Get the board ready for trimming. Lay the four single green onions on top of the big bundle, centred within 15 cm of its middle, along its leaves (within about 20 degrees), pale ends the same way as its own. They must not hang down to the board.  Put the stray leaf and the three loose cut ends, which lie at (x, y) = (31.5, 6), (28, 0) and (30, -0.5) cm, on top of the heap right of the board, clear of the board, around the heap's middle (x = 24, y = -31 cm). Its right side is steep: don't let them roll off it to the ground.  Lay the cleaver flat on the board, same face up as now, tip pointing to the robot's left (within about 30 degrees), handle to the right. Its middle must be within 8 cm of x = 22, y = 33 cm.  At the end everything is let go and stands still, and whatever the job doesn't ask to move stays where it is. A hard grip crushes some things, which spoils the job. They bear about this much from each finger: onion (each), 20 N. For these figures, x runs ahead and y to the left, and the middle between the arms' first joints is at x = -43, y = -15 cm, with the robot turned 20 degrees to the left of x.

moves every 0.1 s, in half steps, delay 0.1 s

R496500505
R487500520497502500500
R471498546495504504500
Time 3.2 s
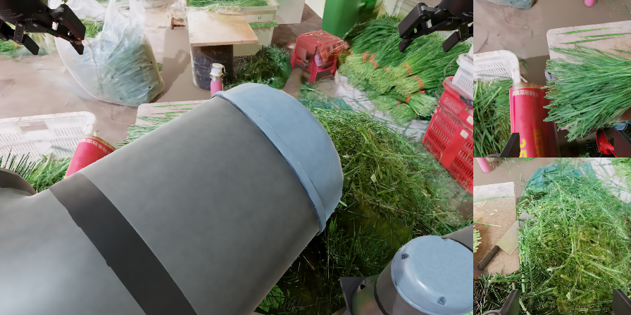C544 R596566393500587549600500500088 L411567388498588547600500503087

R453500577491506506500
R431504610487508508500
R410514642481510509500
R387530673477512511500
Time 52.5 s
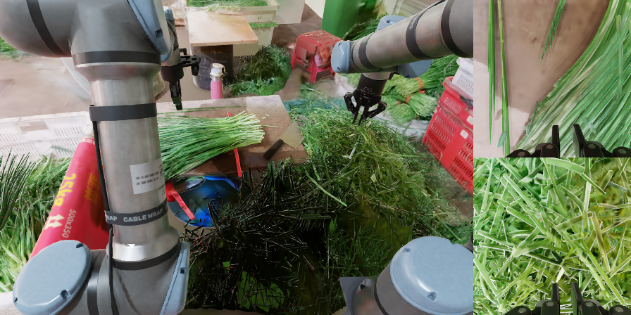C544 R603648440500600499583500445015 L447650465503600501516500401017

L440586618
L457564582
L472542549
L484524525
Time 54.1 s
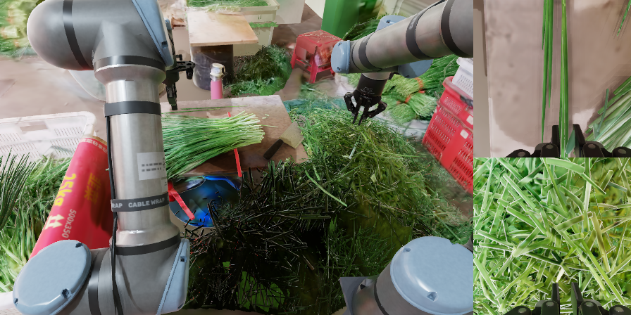C544 R603648440500600499583500445015 L438663482500600500516500401017

L519510504
L519510504
L516510505
L516510505
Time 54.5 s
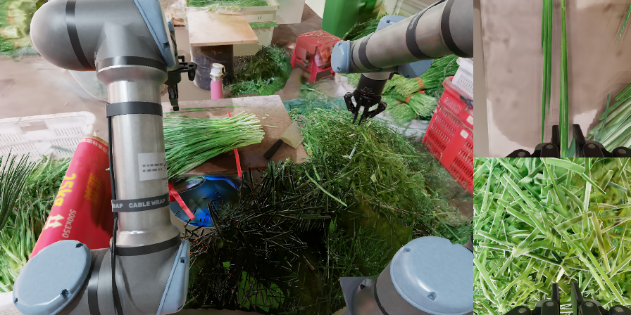C544 R603648440500600499583500445015 L440664482500600500516500401017

L515508504
L515508504
L512506504
L510506503
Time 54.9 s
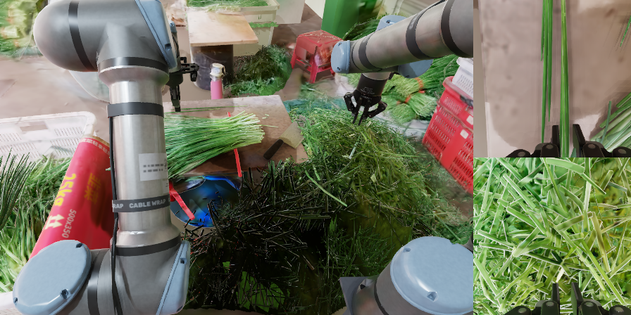C544 R603648440500600499583500445015 L442665483500600500516500401017

L508506503
L506506502
L506506502
L503508502
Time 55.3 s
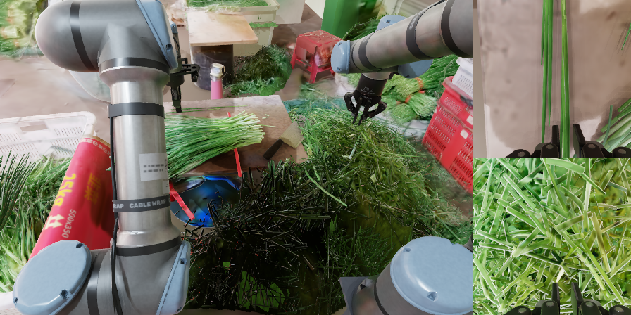C544 R603648440500600499583500445015 L442666483500600500516500401017

L503508502
L503510500
L503510500
L503510500
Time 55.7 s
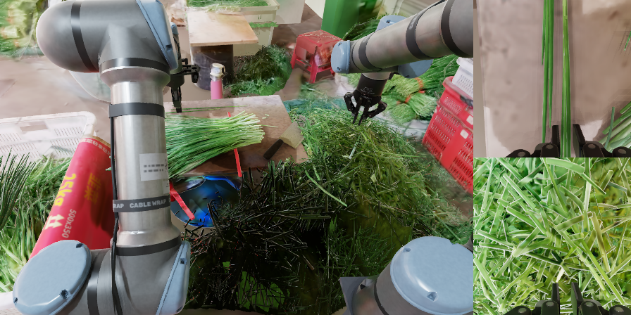C544 R603648440500600499583500445015 L442666483500600500516500401017

L503510500
L503508500
L503506500
L503504500
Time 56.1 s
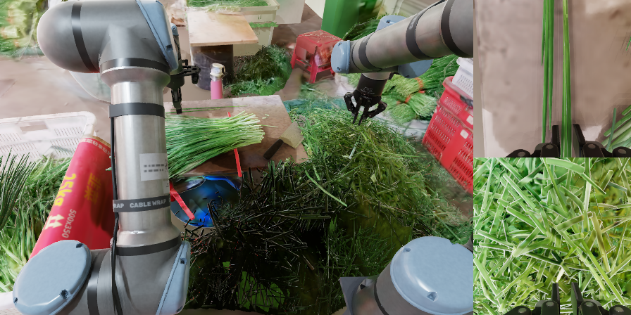C544 R603648440500600499583500445015 L442667483500600500516500401017

L503502500
hold
hold
L502500501500500500490
L500500500500500500490
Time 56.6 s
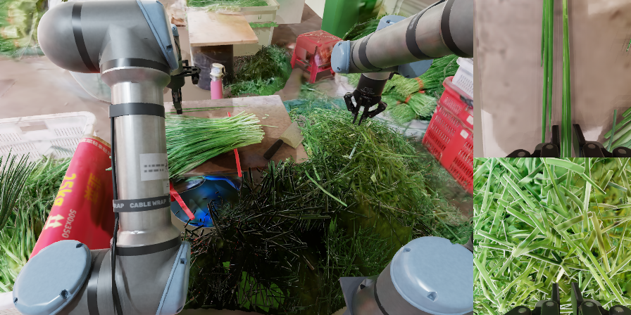C544 R603648440500600499583500445015 L443668483500600500516500401017

L500500500500500500490
hold
L500500500500500500495
hold
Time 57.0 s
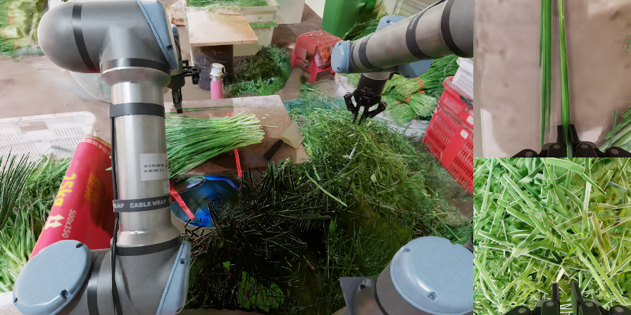C544 R603648440500600499583500445015 L443668483500600500516500401007

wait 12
L500464500
L500430500
L509402474
L517382450
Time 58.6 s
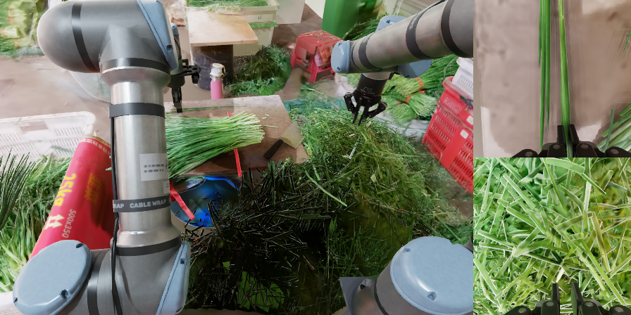C544 R603648440500600499583500445015 L443665483500600500516500401007

L523378425
L530380405
L523408422
L516436445
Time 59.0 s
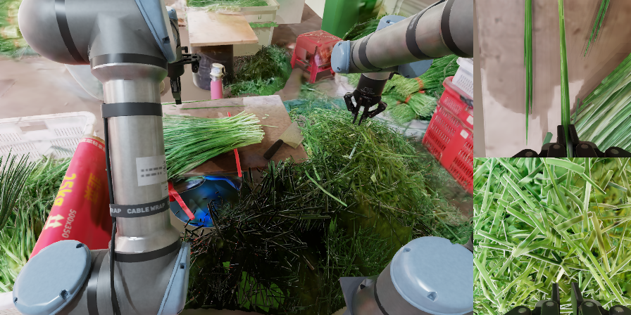C544 R603648440500600499583500445015 L445652476500600500516500401007

L509462467
L505480484
L503488492
L501492496
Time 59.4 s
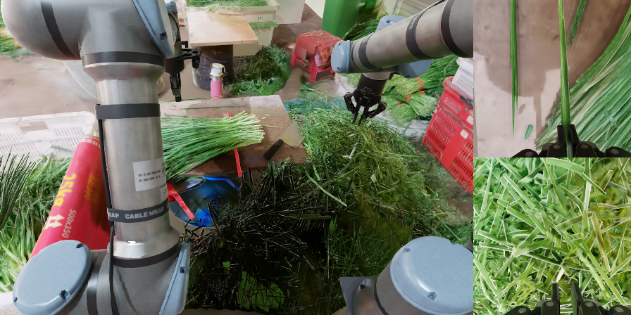C544 R603648440500600499583500445015 L447646470500600500516500401007

L501496498
hold
hold
hold
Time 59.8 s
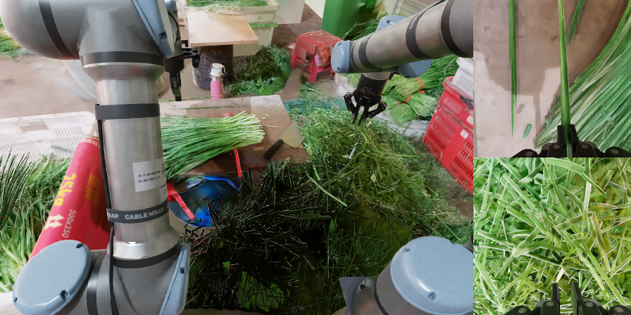C544 R603648440500600499583500445015 L447645470500600500516500401007

L503502492
L512506467500500497500
L524510431501500496500
L539516390502498491500
L549522352503498490500
L556528327503498490500
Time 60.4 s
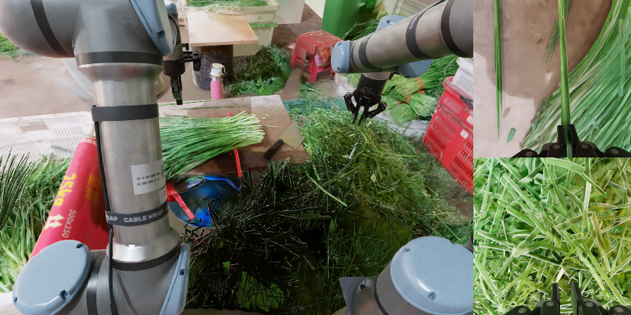C544 R603648440500600499583500445015 L449646463501600500516500401007

L557532318503498490500
L553532328503498490500
L542528362502498491500
L527520406502498494500
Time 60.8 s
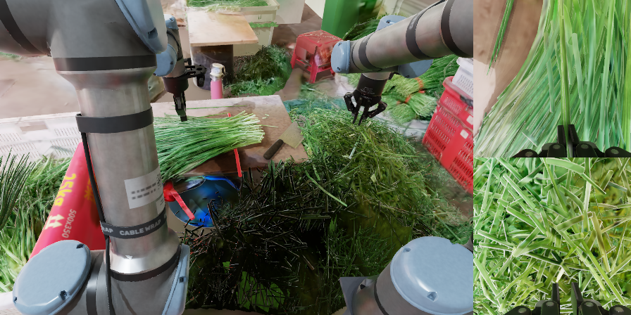C544 R603648440500600499583500445015 L456650442505600501517500401007

L517512443
L509506472
L505504486
L502502494
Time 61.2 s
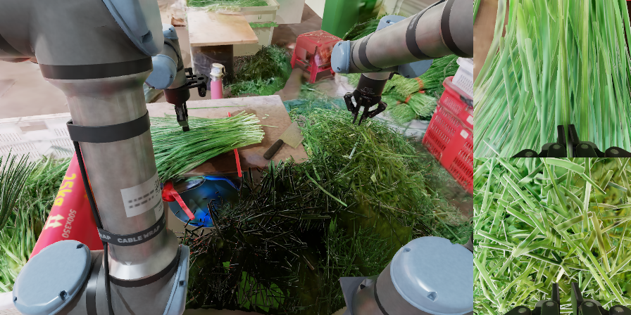C544 R603648440500600499583500445015 L458651433507600502517500402007

hold
hold
hold
L500500503500500500507
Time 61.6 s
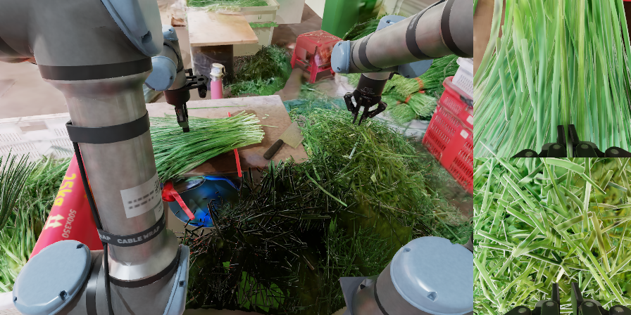C544 R603648440500600499583500445015 L459652432507600502517500402007

L499500502500500500507
L499480502500500500507
L499460502500500500507
L505436526
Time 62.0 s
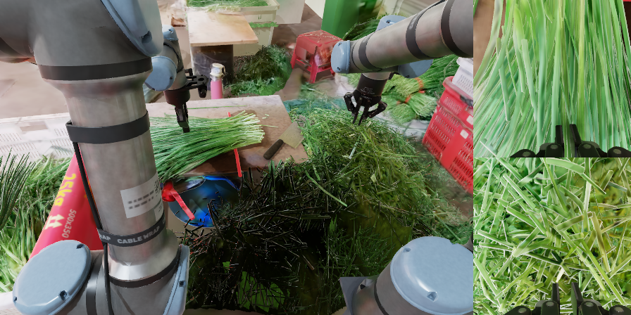C544 R603648440500600499583500445015 L459651432507600502517501402012

L513416550
L514420558500500500509
L516430556499500502509
L512454541497500500509
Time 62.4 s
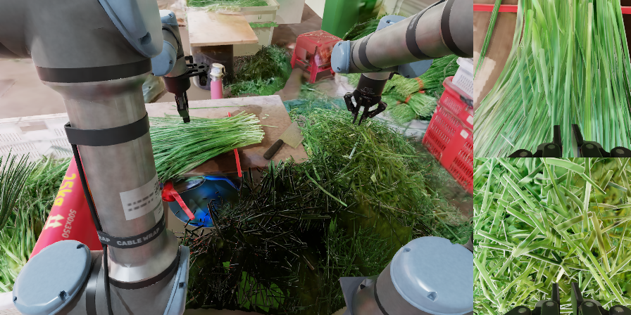C544 R603648440500600499583500445015 L460642437507600502517501402014

L508472526497500500509
L502486514
L501494506
hold
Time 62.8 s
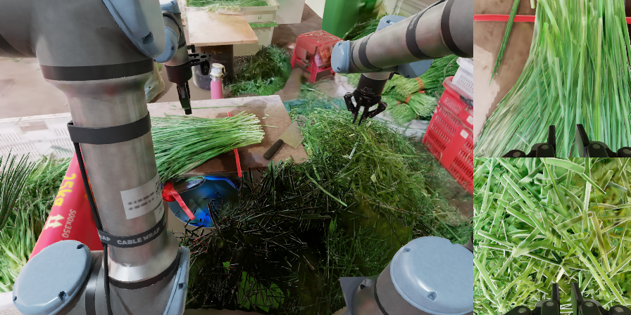C544 R603648440500600499583500445015 L461638441507600501517500402023

hold
hold
hold
hold
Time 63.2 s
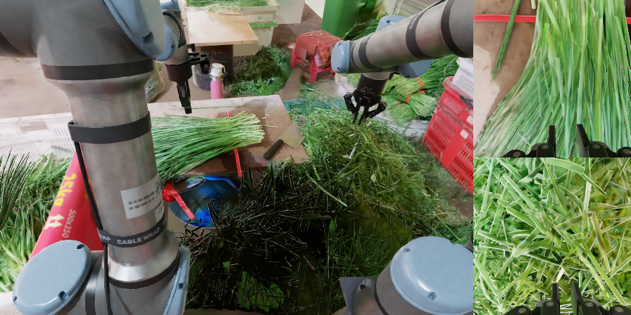C544 R603648440500600499583500445015 L461638441507600501517500402023

hold
L500504513
L502510548502502501500
L505524598500504503500
L510540654501506506500
L516564696500508507500
L523590721498508509500
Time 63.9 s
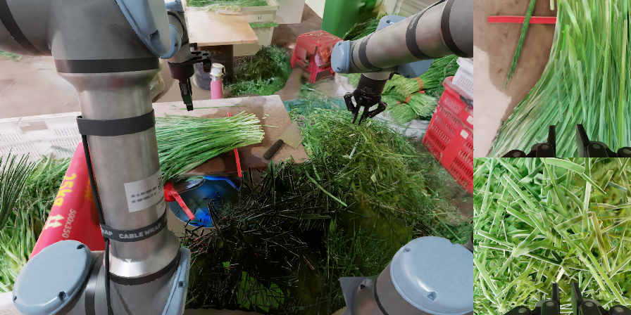C544 R603648440500600499583500445015 L461640451506600501516500401023

L527610726498508509500
L530622711498508509500
L530620679498506509500
L526598633500506507500
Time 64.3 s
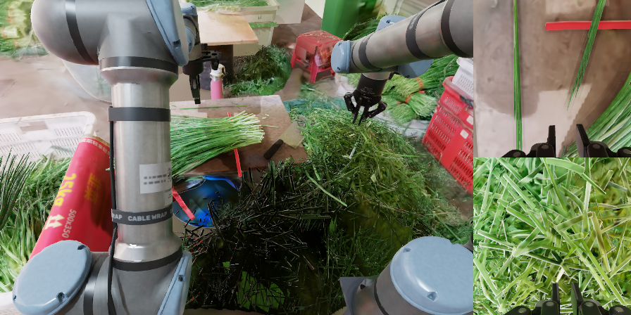C544 R603648440500600499583500445015 L464652478503600500513500401023

L519568586
L512542548
L507522525
L503510512
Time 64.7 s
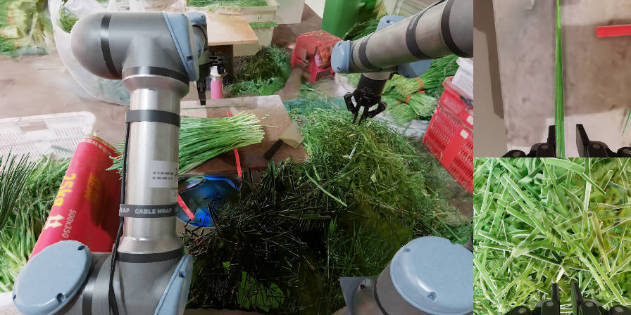C544 R603648440500600499583500445015 L466661490500600500511500401023

L501504506
hold
hold
hold
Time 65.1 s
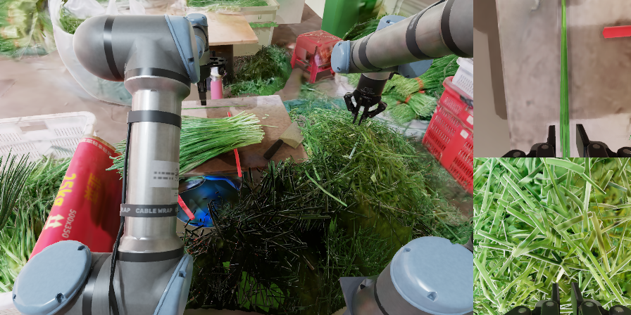C544 R603648440500600499583500445015 L467662491500600500511500401023

hold
L507504500500500500492
L512506501500500500492
L517508500500498500492
L519510501
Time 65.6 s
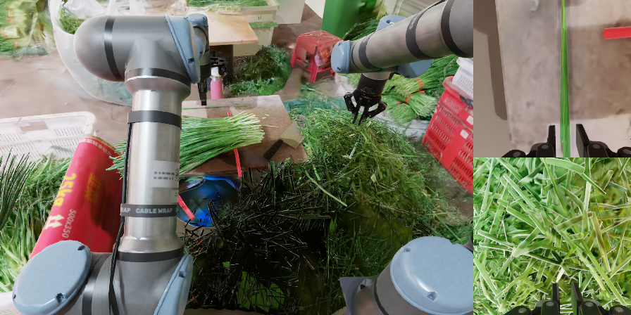C544 R603648440500600499583500445015 L467663491500600500511500401021

L520510503
L519510504
L518508503
L516508502
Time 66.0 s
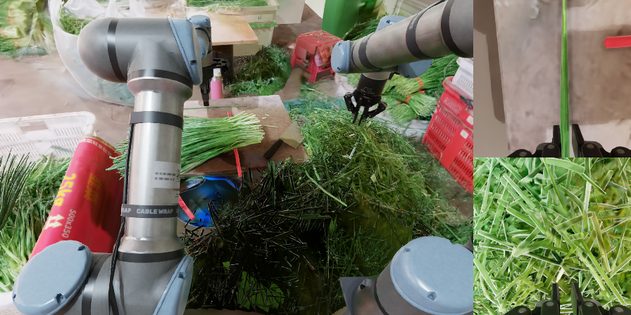C544 R603648440500600499583500445015 L470664492500600500511500401015

L513506502
L513506502
L512506501
L510504503
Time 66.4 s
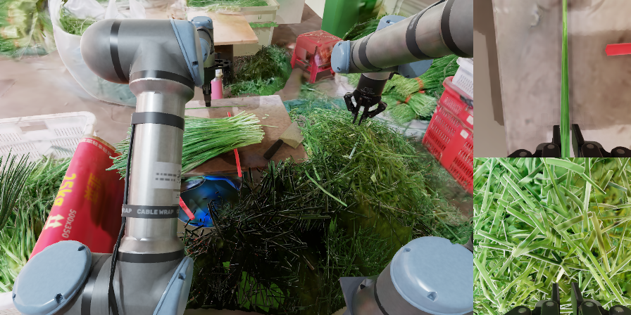C544 R603648440500600499583500445015 L471665492500600500511500401015

L510504503
L508502503
L504504501
L503506500
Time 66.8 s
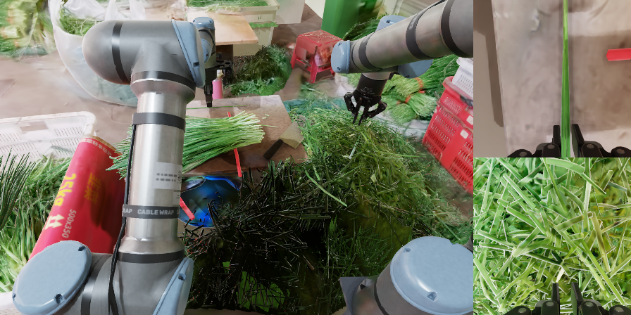C544 R603648440500600499583500445015 L472665492500600500511500401015

L502506501
L500508500
L500510500
L500510500
L501510498
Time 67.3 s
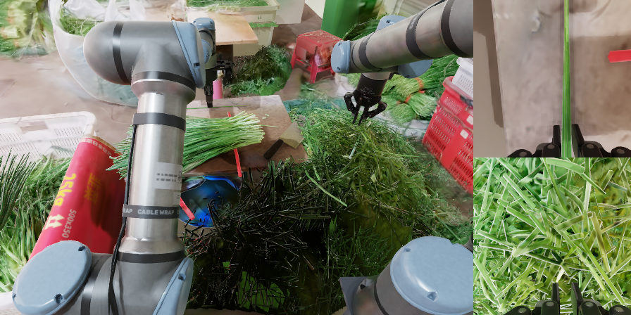C544 R603648440500600499583500445015 L473666492500600500511500401015

L501510498
L501510498
L498508499
L498506499
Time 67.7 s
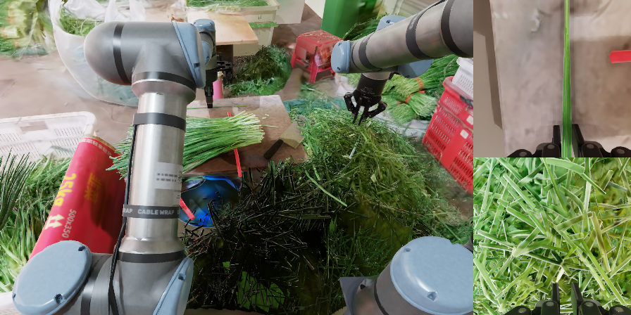C544 R603648440500600499583500445015 L473667492500600500511500401015

L498504499
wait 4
L500500500500500500492
L500500500500500500492
L500500500500500500492
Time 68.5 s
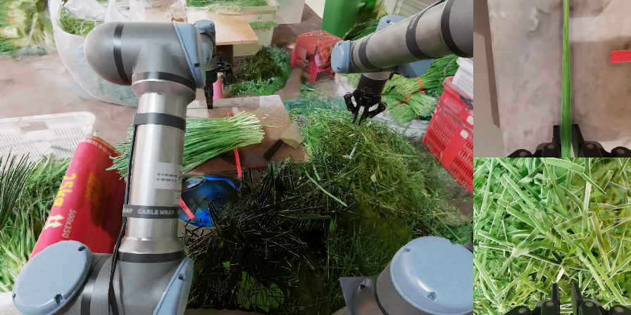C544 R603648440500600499583500445015 L473668492500600500511500401015

hold
hold
hold
hold
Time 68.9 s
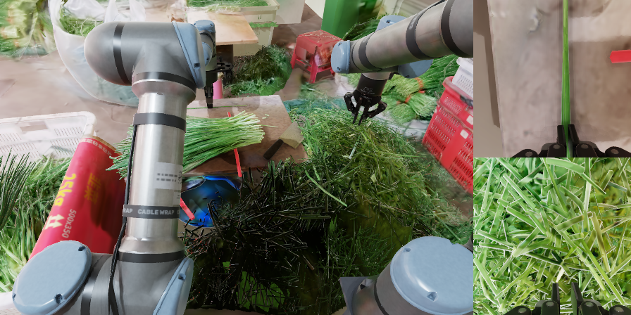C544 R603648440500600499583500445015 L473668492500600500511500401007

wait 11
L500464500
L500430500
L492402474
L485382449
L479378425
L474380404
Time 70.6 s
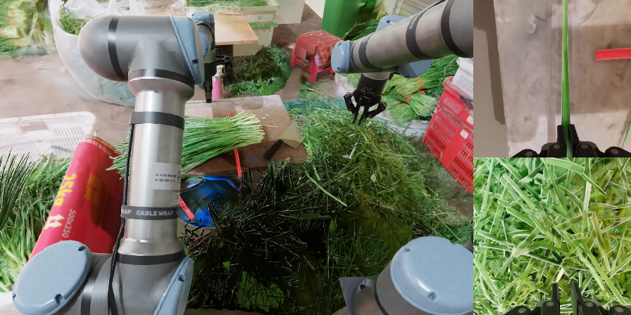C544 R603648440500600499583500445015 L472658490500600500511500401007

L480408423
L486436445
L492462467
L495480484
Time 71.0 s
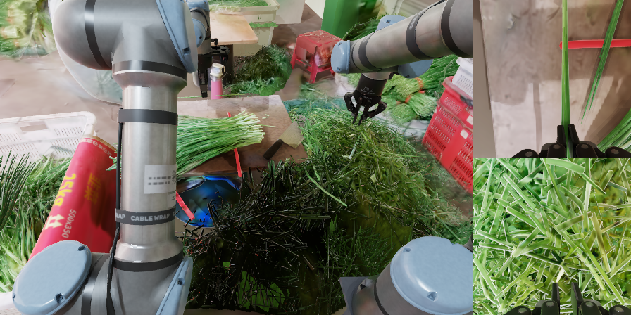C544 R603648440500600499583500445015 L470647480500600500511500401007

L497488490
L498494496
hold
hold
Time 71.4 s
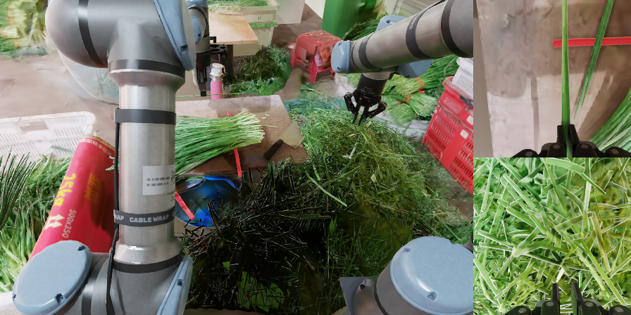C544 R603648440500600499583500445015 L469645478500600500511500401007

L502502504
L502502504
L502502504
L502502504
L502504501
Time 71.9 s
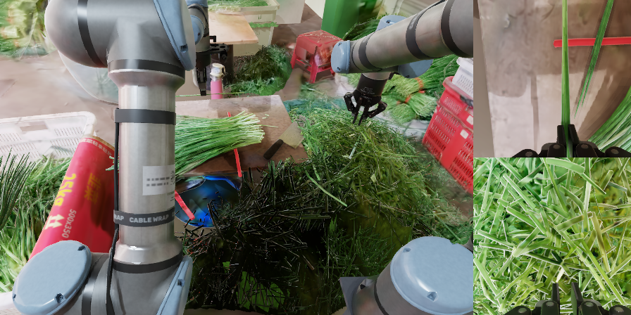C544 R603648440500600499583500445015 L469645479500600500511500401007

L500504500
hold
L497502490
L488504469500500497500
